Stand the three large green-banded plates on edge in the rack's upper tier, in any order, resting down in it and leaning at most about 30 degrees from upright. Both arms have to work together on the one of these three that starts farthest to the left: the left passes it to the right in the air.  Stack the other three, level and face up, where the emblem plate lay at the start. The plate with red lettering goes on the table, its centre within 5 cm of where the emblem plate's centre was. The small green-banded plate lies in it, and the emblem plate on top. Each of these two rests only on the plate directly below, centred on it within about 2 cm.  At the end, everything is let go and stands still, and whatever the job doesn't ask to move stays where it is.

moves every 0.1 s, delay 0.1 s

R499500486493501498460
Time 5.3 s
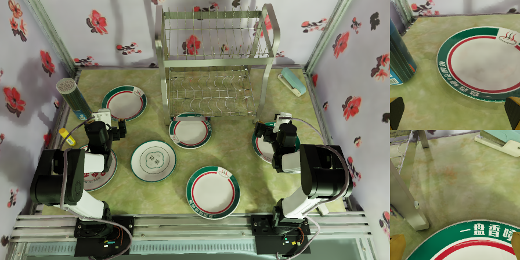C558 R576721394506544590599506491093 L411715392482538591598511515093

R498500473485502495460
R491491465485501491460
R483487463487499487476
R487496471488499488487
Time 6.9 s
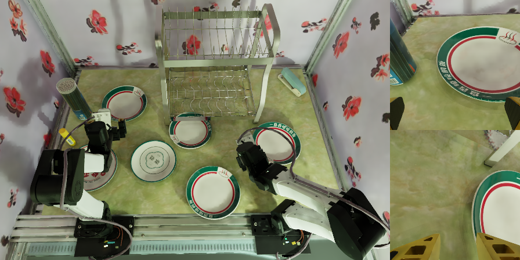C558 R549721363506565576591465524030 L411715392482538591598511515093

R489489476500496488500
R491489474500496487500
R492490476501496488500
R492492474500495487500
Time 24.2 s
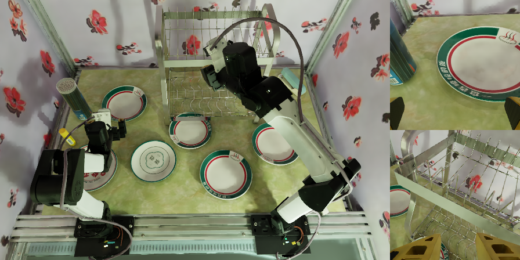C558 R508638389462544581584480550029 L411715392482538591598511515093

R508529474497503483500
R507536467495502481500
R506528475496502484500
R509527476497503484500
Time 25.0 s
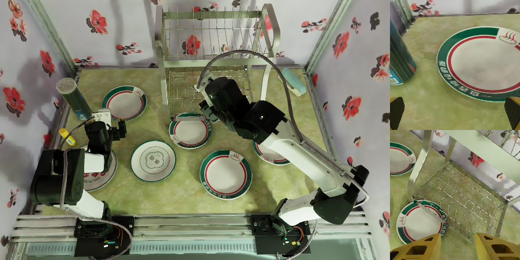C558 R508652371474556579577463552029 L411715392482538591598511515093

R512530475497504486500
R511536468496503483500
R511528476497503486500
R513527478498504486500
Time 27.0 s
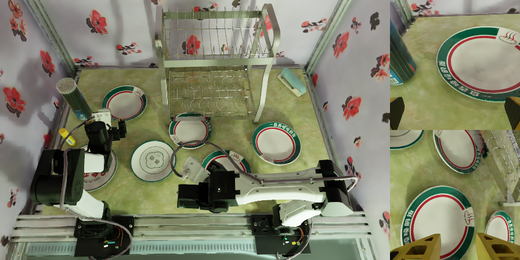C558 R510694329498569572550438561029 L411715392482538591598511515093

R521527479504500480500
R523532473504499478500
R521525480503499480500
R522525483504500481500
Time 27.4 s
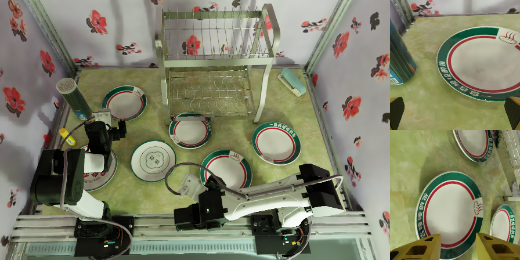C558 R511701322502569573543434562029 L411715392482538591598511515093

R522526483505499481500
R523530481506497479500
R522526484505497480500
R522521493506499481500
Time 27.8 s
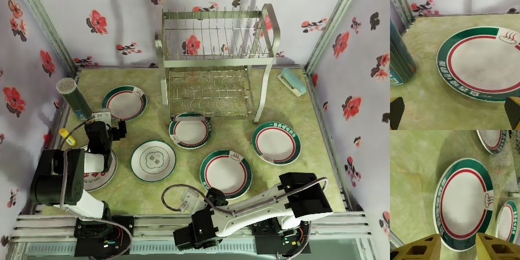C558 R513711313506568574534429562029 L411715392482538591598511515093

R521518500506500482500
R522517502507499482500
R520514503506499483500
R518511502506498484500
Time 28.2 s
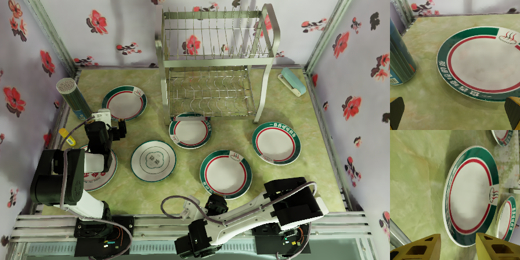C558 R516717312511565575527425561029 L411715392482538591598511515093

R517509503506498485500
R517509503506498485500
R517508503506498485500
R517508504506498485500
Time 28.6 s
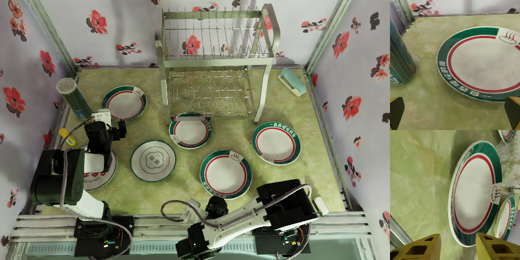C558 R517720311513564576524424560029 L411715392482538591598511515093

R517505504505498486500
R516502504505499487500
R514500504505499488500
R514499504505499487500
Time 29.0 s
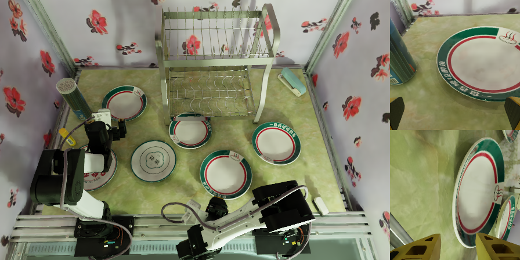C558 R518722311514563576522423560029 L411715392482538591598511515093

R514499504505499488500
R514498504505499488500
R514497504504499489500
R513495504504499490500
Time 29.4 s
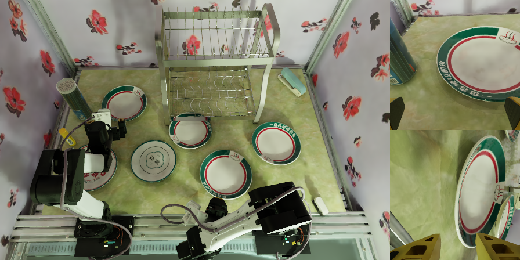C558 R518724311516562577519422559029 L411715392482538591598511515093

R512494504504499492500
R509494504503499494500
R506495503502499496500
R503496502
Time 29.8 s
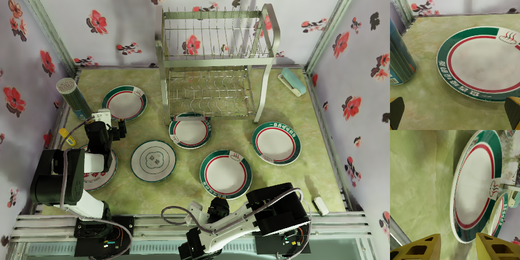C558 R521723312519559578514419557029 L411715392482538591598511515093

R500497502
R499498501
hold
hold
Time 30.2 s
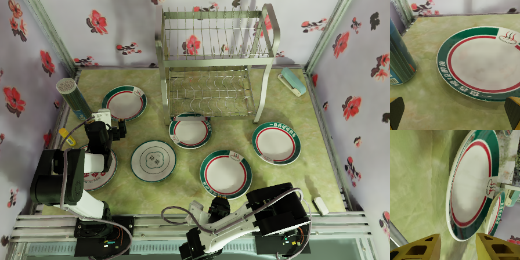C558 R522722312520558579512418557029 L411715392482538591598511515093

hold
R497507504499499502500
R495515507499499503500
R496520509499499503500
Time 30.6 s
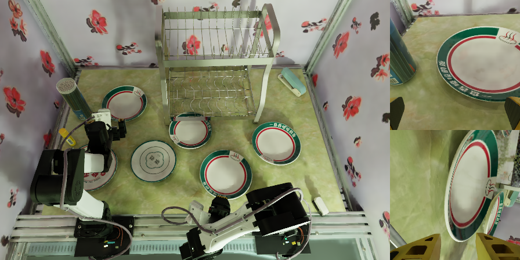C558 R522723313520557580512418556029 L411715392482538591598511515093

R496522510498500504500
R498521509499500502500
R499519508
R496514504
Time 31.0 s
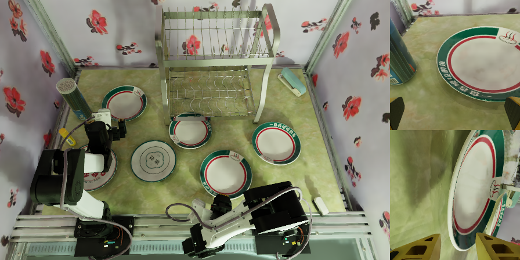C558 R524727316520557580511418555029 L411715392482538591598511515093

R495510502
R493508501
R494507501
R493507506
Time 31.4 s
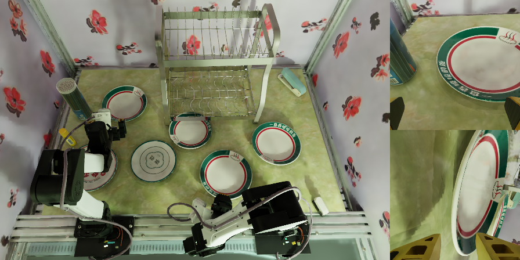C558 R524728317519557580511418555029 L411715392482538591598511515093

R493508510498498502500
R493507510
R495505509
R494504507499499504500
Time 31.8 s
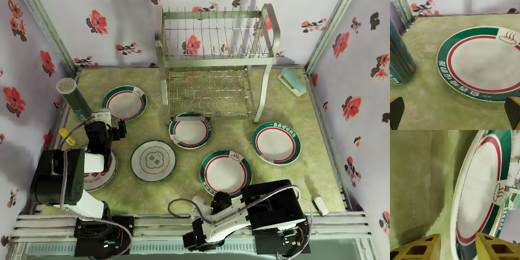C558 R524730319520557580510418556029 L411715392482538591598511515093

R496503508499500504500
R495502506499500505500
R495502505499500505494
R497504504499501504494
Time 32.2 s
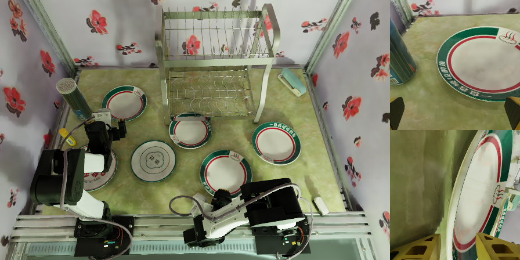C558 R525731322521556580509417555028 L411715392482538591598511515093

R497504503498501504500
R495502501499501504494
R495502500498500504494
R495502500498500504500
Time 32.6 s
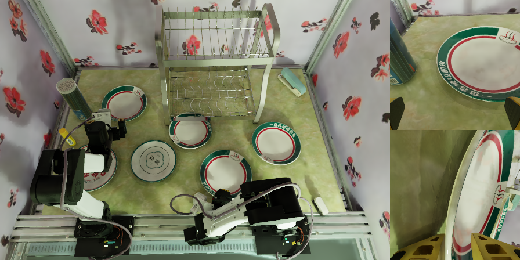C558 R526731323521556580509417555020 L411715392482538591598511515093

R495502500498501504500
R495501500499501504500
R495501499499501504500
R496500499499500503482
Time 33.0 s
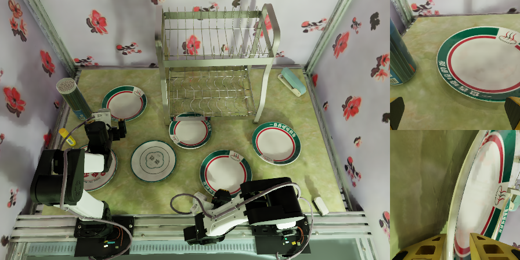C558 R525732323521556580510417556018 L411716392482538591598511515093

R497500499499500503482
R498499500499500502495
R498499499499500502495
R498500499499500501495
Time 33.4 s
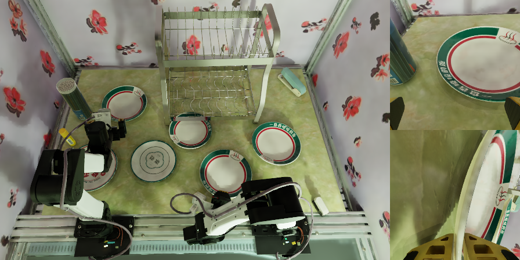C558 R525732323520557580511418556006 L411716392482538591598511515093

hold
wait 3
R507479501503500495495
R515457503506501489495
R509438503507499492495
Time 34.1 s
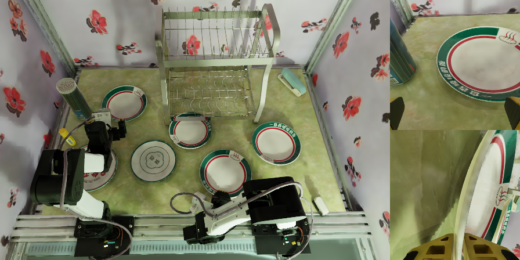C558 R525731322520558579512419557006 L411716392482538591598511515093

R501423505509497494495
R492418510508496502495
R486418513508496508495
R488420518509496512495
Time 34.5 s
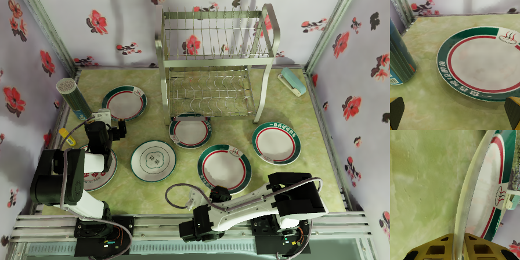C558 R520714321515562577521422559006 L411716392482538591598511515093

R490422523510497514495
R495422527511498515495
R496421528512498516495
R498419528512499518495
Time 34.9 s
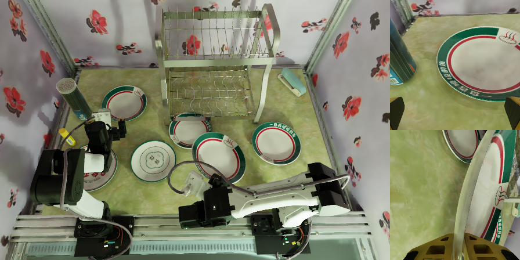C558 R514694324500566575540431560006 L411716392482538591598511515093

R499418528512499519495
R501418527512500521495
R502418527512500522495
R499419526511500524495
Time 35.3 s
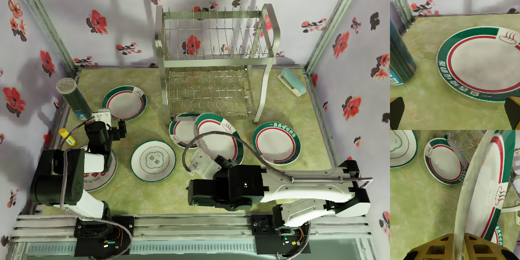C558 R514673330485564576555442560006 L411716392482538591598511515093

R496418525509500526495
R491418524508499529495
R487417522507497531495
R485417523507496533495
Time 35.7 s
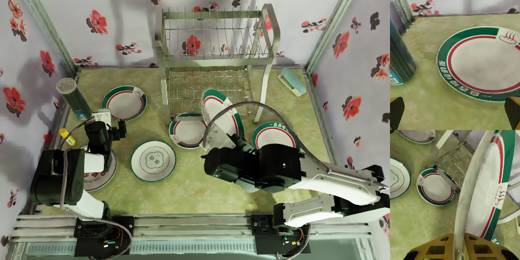C558 R515655336474558577565451558006 L411716392482538591598511515093

R484414523507495534495
R484431517507496528495
R484428517507496530495
R482425520507495532495
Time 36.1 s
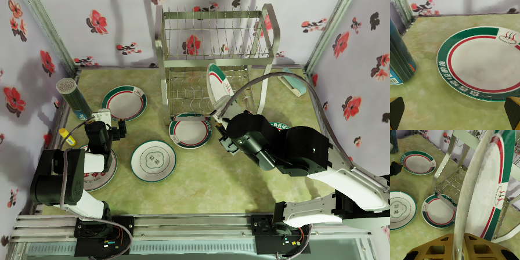C558 R515636343460550577574468559006 L411716392482538591598511515093

R483414526508495537495
R481425520509495532495
R477423518510493533495
R484422525512496531495
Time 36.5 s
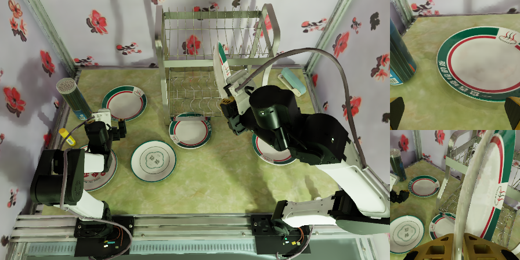C558 R515623349452542577579484559006 L411716392482538591598511515093

R486430523512497528495
R496423528515501529495
R493433517514499524495
R491438512514498522495
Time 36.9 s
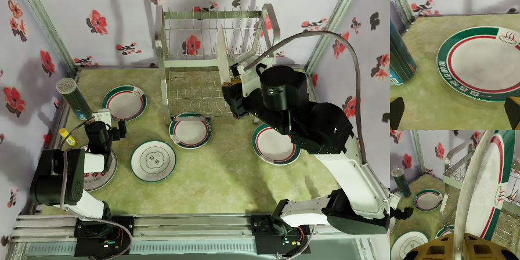C558 R516616357449536578582494557006 L411716392482538591598511515093

R489446505513497519495
R488451503512497518495
R482448516514495518495
R477444529515493519495
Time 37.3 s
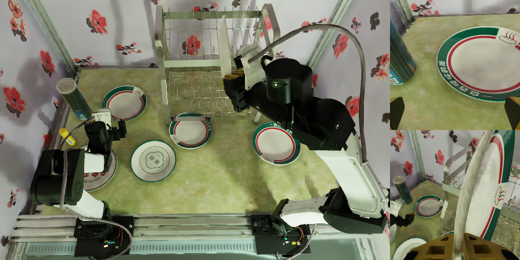C558 R516613358447533578582496557006 L411716392482538591598511515093

R473445536516492519495
R475450539517492516495
R478452539518492514495
R483450539519493514495
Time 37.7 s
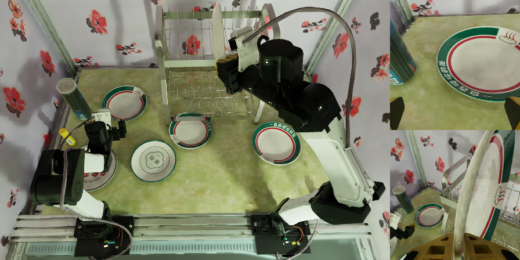C558 R511611370445531578582501558006 L411716392482538591598511515093

R487449541520495513495
R489449541520495513495
R489450540521495512495
R491454541520495512495
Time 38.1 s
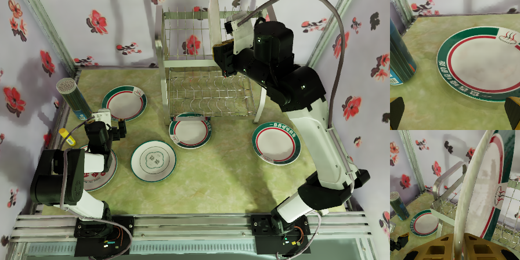C558 R510612383445530578582502557006 L411716392482538591598511515093

R492457542520495511495
R493458541520495511495
R493462540520495511495
R494464539520495511495
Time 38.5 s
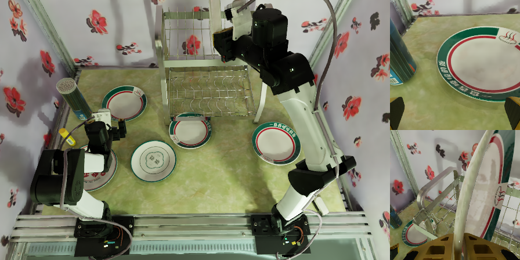C558 R511615399445528579583504556006 L411716392482538591598511515093

R495463537520495511495
R494459526520495510495
R495462521518496509495
R495461515518496509495
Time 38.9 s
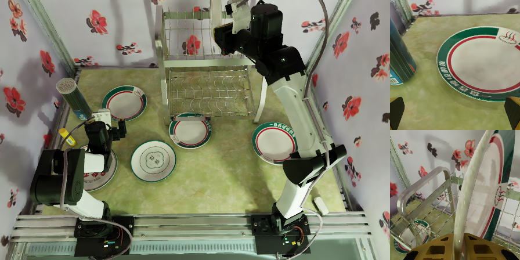C558 R512620410445529578583507556006 L411716392482538591598511515093

R497460514518497509495
R497461515518497509495
R497465516517497508495
R495469516515497508495
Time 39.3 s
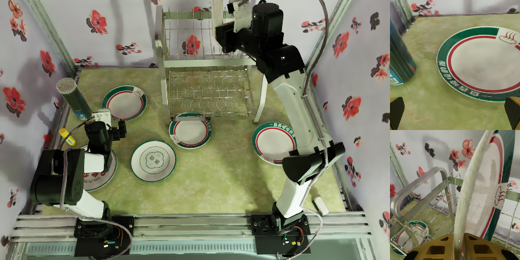C558 R513621412445528579583507556006 L411716392482538591598511515093

R494471515515498507495
R495471514515498507495
R496470514515498507495
R496470514515498507495
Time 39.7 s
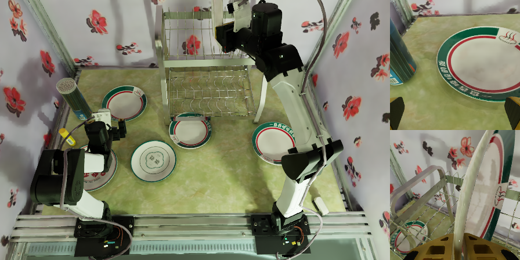C558 R513623414445529578583508555006 L411716392482538591598511515093

R496471514514498507495
R496471513514498507495
R496469512515498507495
R496469511515498506495
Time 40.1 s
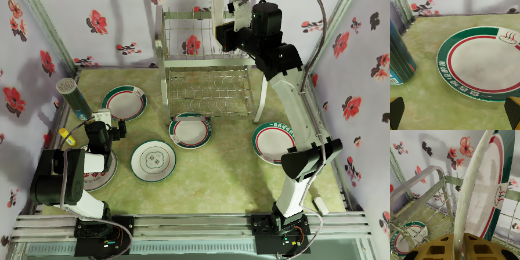C558 R513623415444529578583509556006 L411716392482538591598511515093

R496469510515499506495
R496469510515499506495
R496469510515499506495
R496470510514499506495
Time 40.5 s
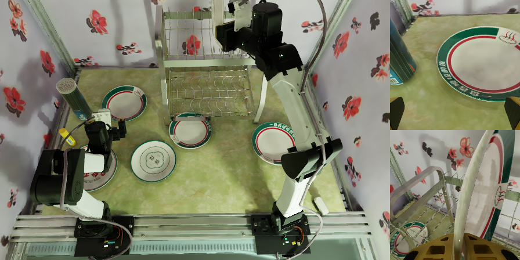C558 R513623416444528578583509556006 L411716392482538591598511515093

R495471508514498506495
R495472505512498505495
R495473502511498505495
R497476501510499504495
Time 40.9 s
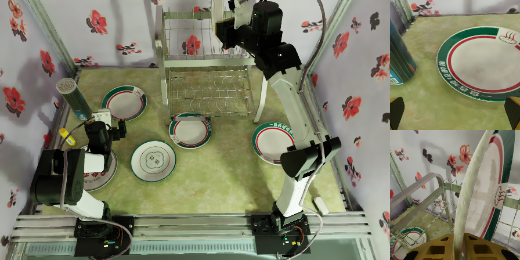C558 R513621418443523579582508556006 L411716392482538591598511515093

R498479500508500503495
R499483500506500503495
R499489499504500502495
R500493498
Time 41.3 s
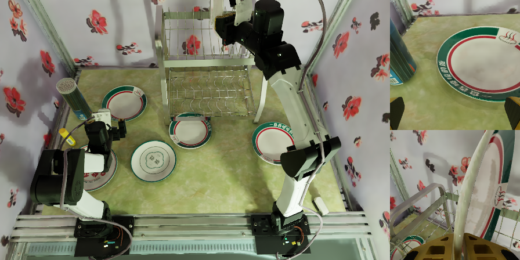C558 R512617419442517580582507557006 L411716392482538591598511515093

R500495498
R500498498
R500499498
R500499498
